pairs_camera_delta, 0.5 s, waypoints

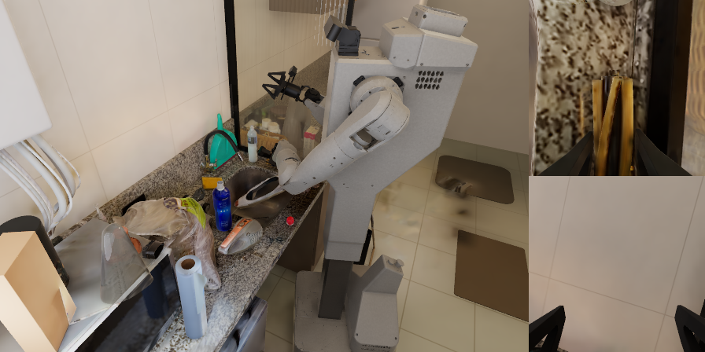R 15 -424 1460, -93 -37 -5, 25 -72 65, 89. L 55 -76 1863, -16 30 94, 35 -88 34, 33. Camera 1244, 0 -83 -56

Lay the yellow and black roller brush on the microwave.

R: position x=+0 y=+0 z=+0 grip=+1 | L: position x=-5 y=-16 z=-15 rotation rx=+0.1 ry=+0.1 rz=+0.0 grip=-33
